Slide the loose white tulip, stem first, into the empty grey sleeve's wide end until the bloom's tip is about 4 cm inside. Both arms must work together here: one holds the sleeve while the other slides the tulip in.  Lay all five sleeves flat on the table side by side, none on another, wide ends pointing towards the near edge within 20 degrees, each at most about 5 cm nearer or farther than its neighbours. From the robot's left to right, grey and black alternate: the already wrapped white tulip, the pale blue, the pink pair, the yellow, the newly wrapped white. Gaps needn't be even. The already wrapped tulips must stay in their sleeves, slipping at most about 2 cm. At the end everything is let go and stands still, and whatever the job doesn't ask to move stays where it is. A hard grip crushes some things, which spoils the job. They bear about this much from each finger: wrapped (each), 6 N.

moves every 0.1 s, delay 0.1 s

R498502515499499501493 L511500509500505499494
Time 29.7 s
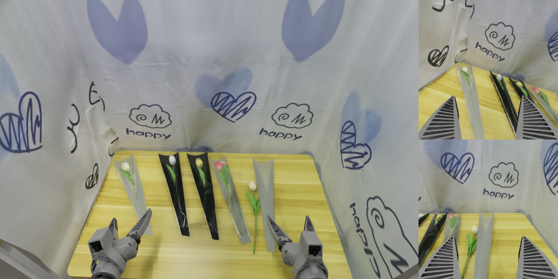C544 R563694355502534594600502497119e539658195 L432695358501536593595472510119e442656195

R497505529497499501493 L521501518500511499493
R496502538497499501500 L528499524501513498500e460535522
R497497527 L519498517501508499500e464520514
R498497527500499501493 L519500516500509500493
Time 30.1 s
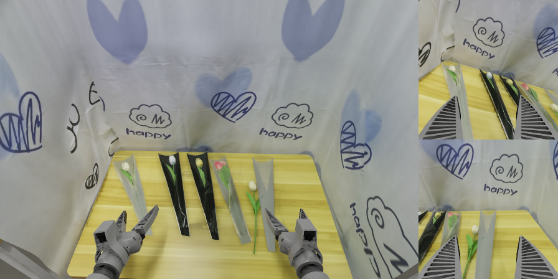C544 R562696365500539592600504498112e541673207 L440695364514535593595470497112e434664201

R497502532498498502493 L524502519500512499493
R496504539497498502500 L528500524501514498500
R497499527 L518499516501508499500
R497499526499499501493 L518499516500508499493e477517526
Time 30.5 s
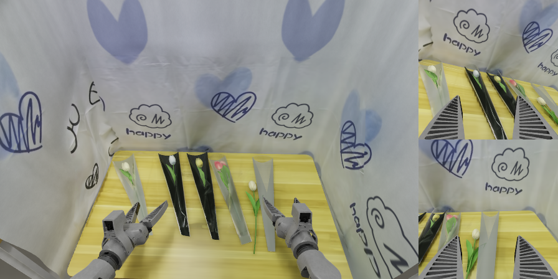C544 R561697377498541591600506500104e543686225 L448695371527535590594469483104e425674212

R496504531498499501493 L523501519500511499493e471520534
R496504538497499502500 L526500524500514499500
R495500526 L516499516500509499500
R495499526499498501493 L516498516501508500493
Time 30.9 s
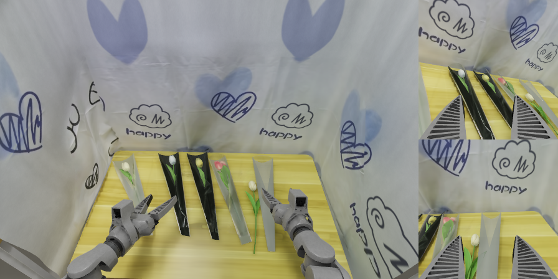C544 R561699388496545589600508501097e546693243 L457696378541535585590467470096e416681225

R494504531497498501493e509509545 L523501519501511499493
R493504538497498502500 L527500523500513498500
R497500525 L516499516500508499500
R496501525498499501493 L516498516501508499494
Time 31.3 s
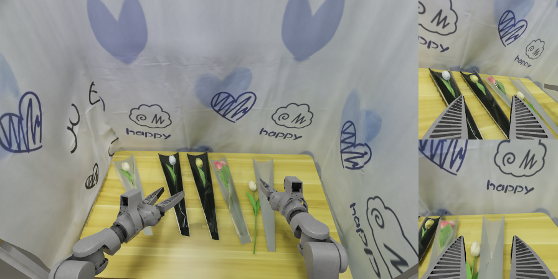C544 R560701399494547588600509502090e548696259 L465696384552534578584466458089e409684238

R494505531497498502493 L523501518500512499494
R493503538497498502500 L525500523500513499500e473500548
R495501524 L515498516500508500500
R496501524498499501493 L514498517501508500492
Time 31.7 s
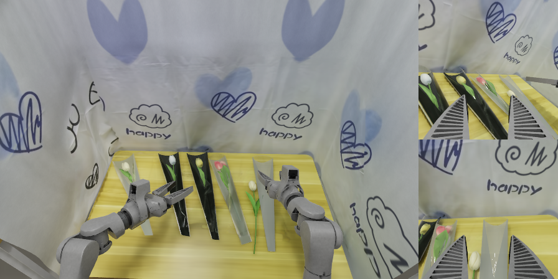C544 R559703411491550586599512503083e550695272 L474697390563533570577465447082e403685253

R495505531496498501493 L523499519501512498492
R495505537496498501500e520491542 L524498525501513498500
R501501524 L511497518501507500500
R499500520498498498493 L511497520501507500494
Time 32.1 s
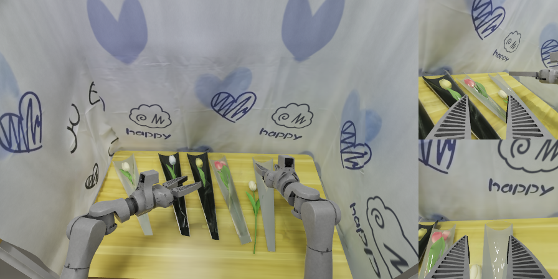C544 R558705421489554584599514504075e556693283 L482697395574531560568462437073e399683266

R497502522496497497493 L521500522501511499494
R499502524496498497500 L521498527501512499500
R504501518495498494496 L520496528502512500493
R501502512494496491500 L522496529502513500493
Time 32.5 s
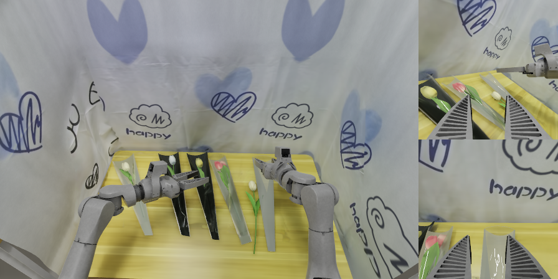C544 R555707429487559580599511508067e564688294 L494698403584530545554461426063e397679285

R510500509495497490500 L517495527502511500500
R511499506493496488495e540473528 L513493526503512502500
R509500503491494485495e543464532 L515494523504515504500
R519496507492495482493 L507492520507515507500
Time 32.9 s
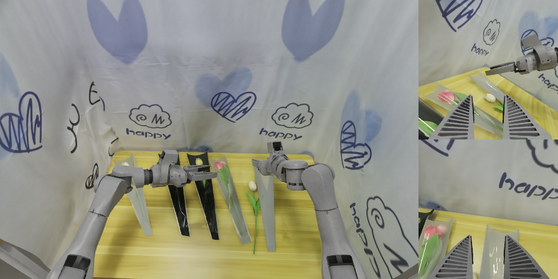C544 R554710430491570570599496516059e577679305 L503699409591531527538463415059e398670305

R518492509493496482500 L501491515508514509500
R514492507493495483493 L498493509508514511500
R515491508493495484495e519451534 L497492508508514511500
R512491503492496486493e512454531 L497492508509514511500e503459533
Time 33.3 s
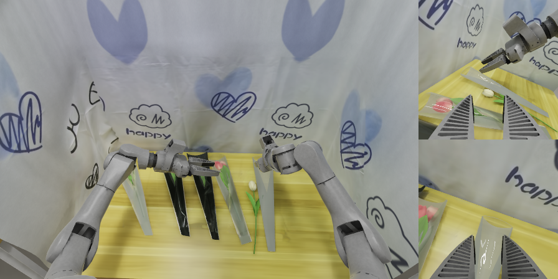C544 R557713429503580559593477527049e586663317 L504699411590542511523476406059e400657321

R510487501492499488500 L498492507509514511500e505457532
R500490488492503494494 L495489509509513511500
R491494476491505498500 L496490508509513510500
R503487486495507500500e529433509 L500492506506509506500
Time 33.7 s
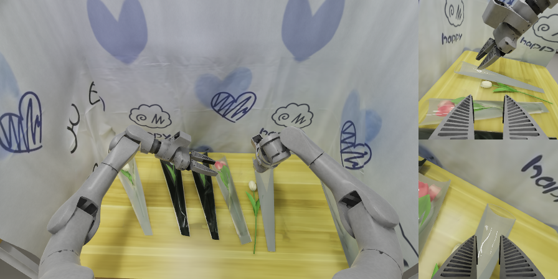C544 R554716422510588547590472533041e592646325 L504699411584555499506488401059e404643331

R503483485496510502500e522436506 L502493505504508505500e509473516
R494482483497510504500 L501497502504509507500e511467517
R487484480496509504500 L499490506507509507500
R492491488497505502500e502467503 L500490506505505504500
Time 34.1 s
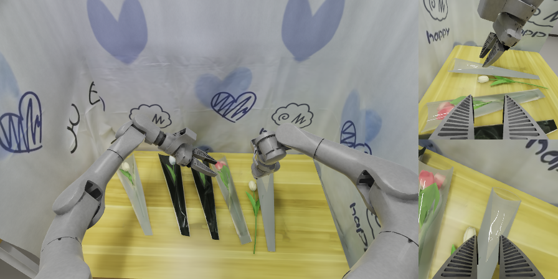C544 R553715412512592537594477525041e598628326 L504700411579561493496493400059e409634337

R489490489498505502492 L501492504504506504500e511473511
R485497476495507504492 L501496501504509505500e518465515
R484501469493507504500 L500488508507509506500
R490498484496504502500 L501487509505505504500
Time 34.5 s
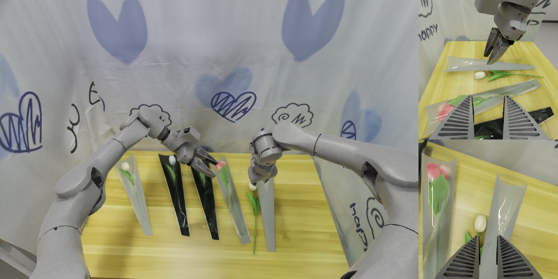C544 R549715403511595529597483518032e599618327 L504700411573567488486497401059e414624342

R490498484496505502500e497481502 L502491504502502501500e509484505
R488502472493507503500e497480501 L501495502
R484499470493507504500 L500495504
R489499483496504502500 L500497503
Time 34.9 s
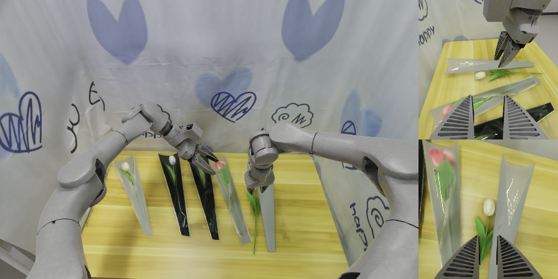C544 R543716391508598518599490510032e598611327 L504698412571569487482500402059e417618344

R495507480495505502492e500488499
R496512474493507504492e502488498 Le503491502
R494508477494506504500 Le504490502
R496504489497503502500 L499494504
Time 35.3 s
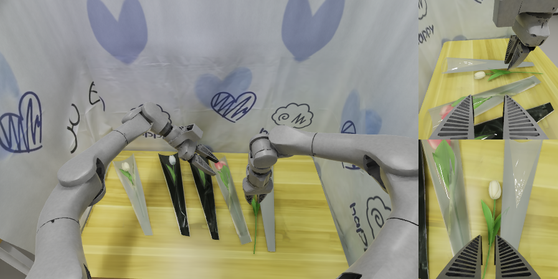C544 R542719383506599511600494504024e599608327 L504698412571569487482499402059e418617344

R502508492498503502500
R505512491497503503500e502489497 L498504498
R506514490497503503500e501486498 L499503498
R503504499499502502500 Le505492502
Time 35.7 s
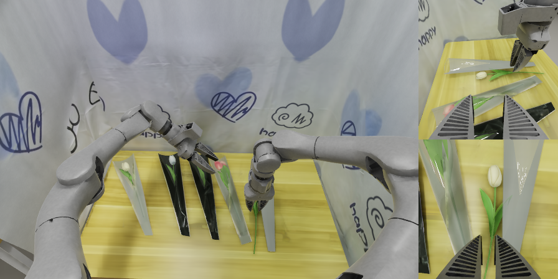C544 R543724378502600506600498500024e600607326 L504698412571570487483500402059e418615344

R502504499 Le505491502
R503506496499502501500 L500495504
R503506495e499494499
R503506496498501501500e498492500 L499504499
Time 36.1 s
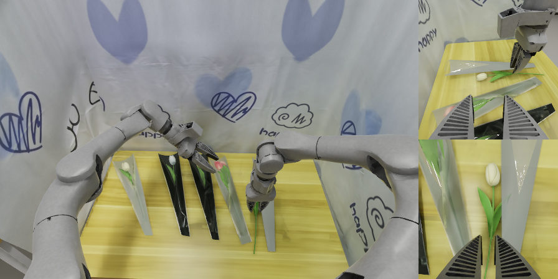C544 R544726377501600505600499498024e600605326 L504696412571569488483500402059e419614344

R500502499 L499503499
R501503498499501501500
R502504496
R502503497 Le505494501
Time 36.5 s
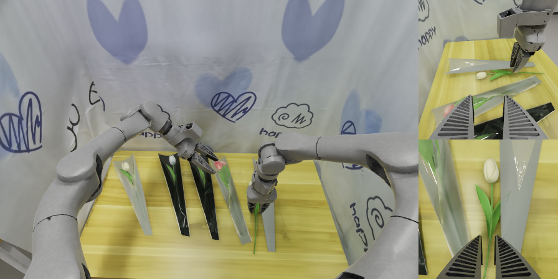C544 R544727377500600504600501497024e600604326 L504697412571569487483500402059e419613344

R501502498 Le505494501
R501502498 L500496502
R501502498
R501502499 L499504498
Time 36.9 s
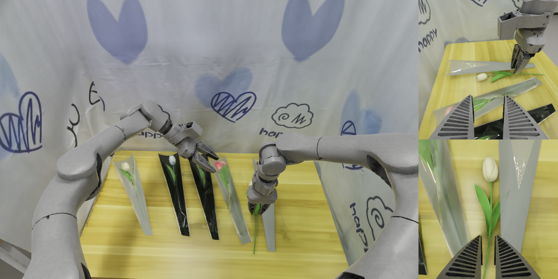C544 R544727377499600504600501497024e600604325 L505696412571569488483500402059e420612345

L498504499
hold
hold
hold
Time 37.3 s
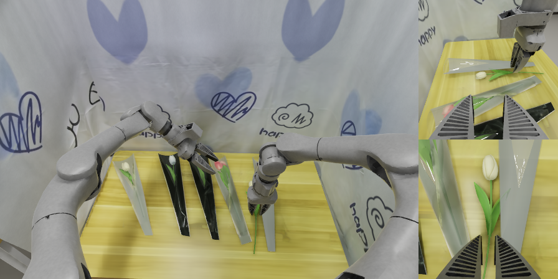C544 R544727376499600503600501497024e600604325 L504697412571569487483500402059e420612345

hold
hold
R501506500500502500500
R502511500
R502512499500502500500
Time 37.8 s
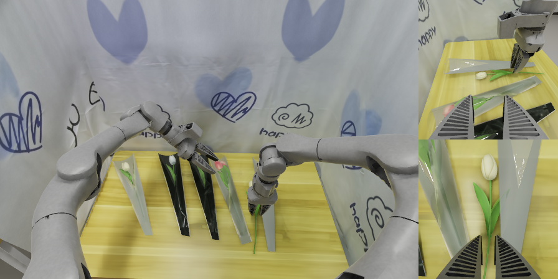C544 R544730376499600503600501496024e600605325 L504697412571569487483500402059e420612345

R501508500
R500507500500501500495
R500507500500501500495
R501506500
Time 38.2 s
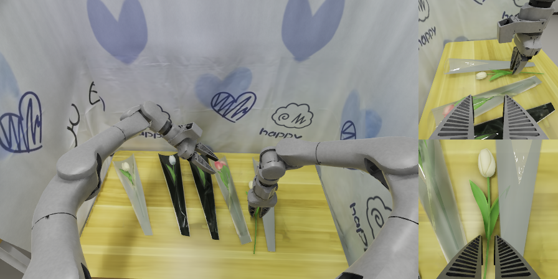C544 R545732376499600503600501494021e600607326 L504697412571569487483500402059e420612345

R500505500
R500504501
R500505501500500500495
R500505501500500500495
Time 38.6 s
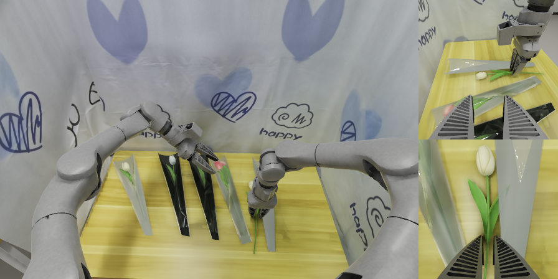C544 R545735376499600503600501493017e600608326 L504697412571569487483500402059e420612345

R500503500500500500493
R500501500500500500494
R500500501500500500495
R500500501500500500495
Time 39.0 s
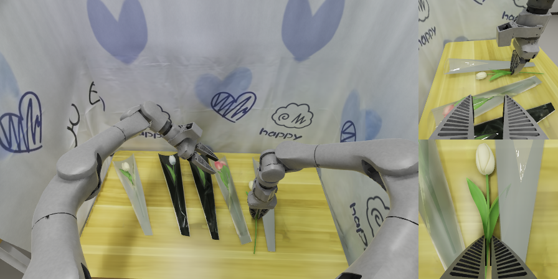C544 R545735376499600503600501493005e600608326 L504697412571569487483500402059e420612345

R499500500500500500495
hold
hold
hold
R500500500500500500506
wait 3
R494477499
R488454498
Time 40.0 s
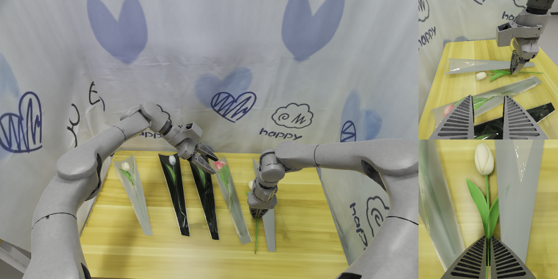C544 R545734376500600503600500493004e600606326 L504697412571569487483500402059e420612345

R485446502501497500500
R488452505501494500500
R493466508501488500500
R497477513501484499500
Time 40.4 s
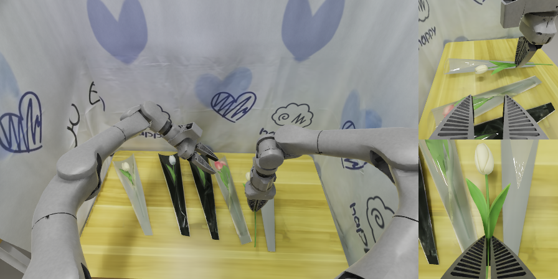C544 R541716377500600503600500501004e598599326 L504697412571569487483500402059e420612345

R501487516501481498500e484487508
R502492516501480498500e483490509
R505493516502479497500
R504493515501479497500
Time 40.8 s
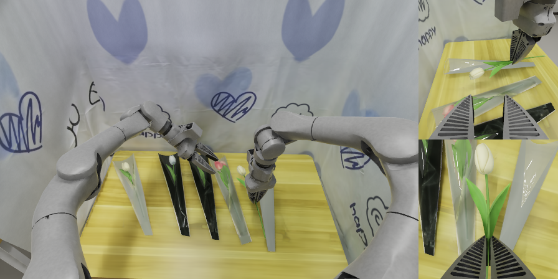C544 R542713383501600505597497525004e594597329 L504697412571569487483500402059e420612345

R503495513500480498500
R504497513500480498500
R505497512500480497500
R505497511500480497500
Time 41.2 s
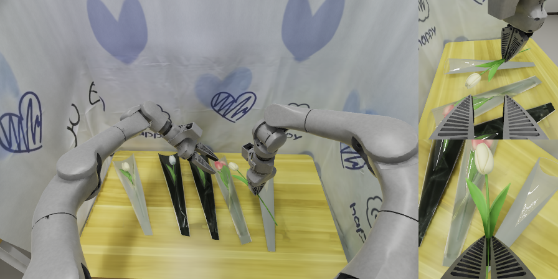C544 R543711390503600508585493552004e590599332 L504697412571569487483500402059e420612345

R504497511500480498500
R505498510499481498500e494499503
R506499509499481497500e495490501
R503494514501480497500
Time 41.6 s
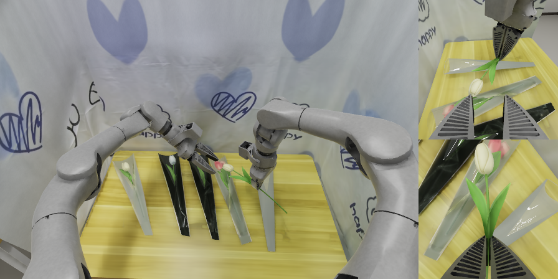C544 R546710395504599510567490574004e588602334 L504697412571569487483500402059e420612345

R500492515501480498500
R502493515501480498500
R500495510501488500500
R499495509501490500500e499486497
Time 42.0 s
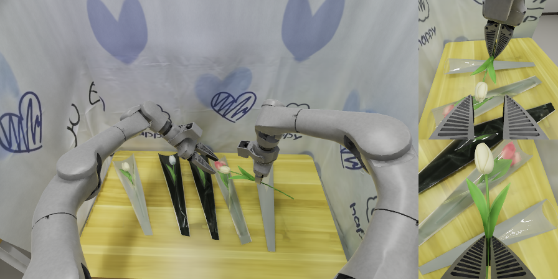C544 R547708401504599512544488589004e587597333 L504697412571569487483500402059e420612345

R503495510501488499500e499486497
R500492513502487499500
R499494508501492499500
R500496506501494499500
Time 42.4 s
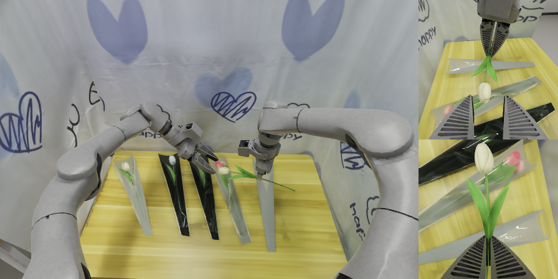C544 R547708404503599513530487595004e587594332 L504697412571569487483500402059e420612345

R502497507501494499500
R502497507501494499500
R501496507501493499500
R502496507501493499500
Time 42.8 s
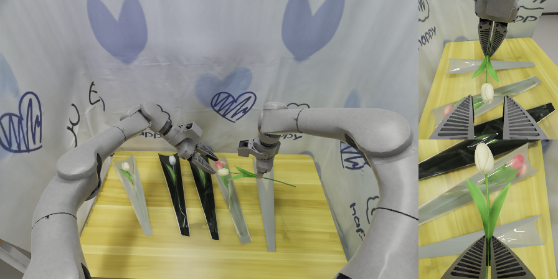C544 R548707405504599514521486597004e587593332 L504697412571569487483500402059e420612345

R502496507501494500500
R502497505501497500500
R502497504
R502497503
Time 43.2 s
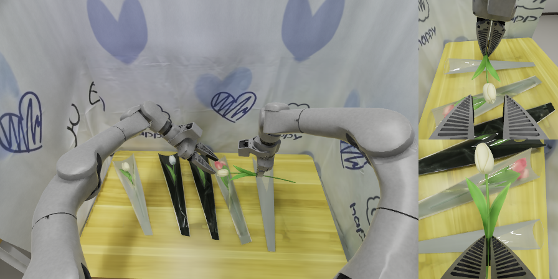C544 R548707407503599514516486598004e587592331 L504697412571569487483500402059e420612345

R502498503
R502498502
R502498502
R502498502
R502499501
hold
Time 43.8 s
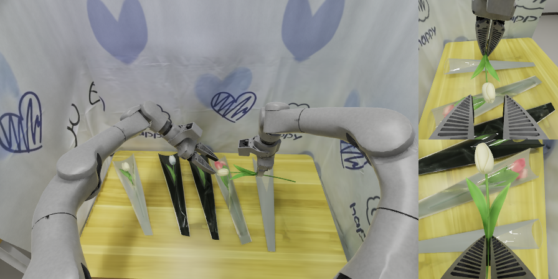C544 R548706407503599515516485598004e587592331 L504697412571569487483500402059e420612345

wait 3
L509505498501500502496
L516510497502500503500
L512509496
L508509497500500502495
L508511498500500502495
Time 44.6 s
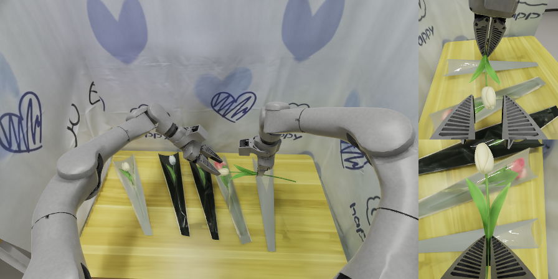C544 R548706407503599515516485598004e587592331 L509700412570571489483502401053e421612345

L509511497
L506509497
L504508497500500501496
L503509498e505497501
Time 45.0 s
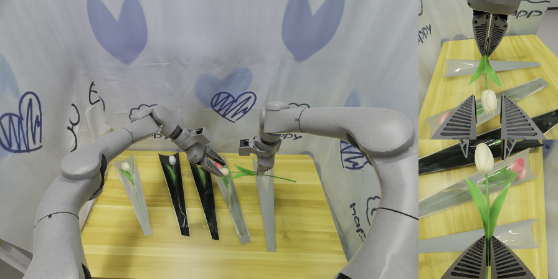C544 R548706407503599515516485598004e587592331 L512702411569571489483502402048e422612345

L503509498e506497502
L506500501
L505501500
L504504499
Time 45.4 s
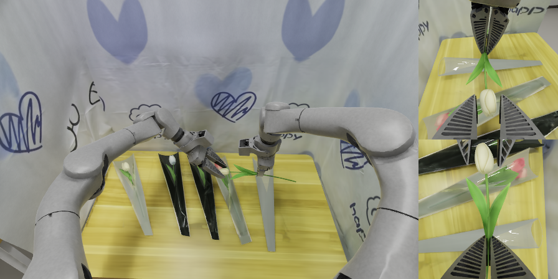C544 R548706407503599515516485598004e587592331 L513705411568572490483502401045e424612346

L504505498
L502504499500500500495
L501502499500500500495
L501501499500500500493
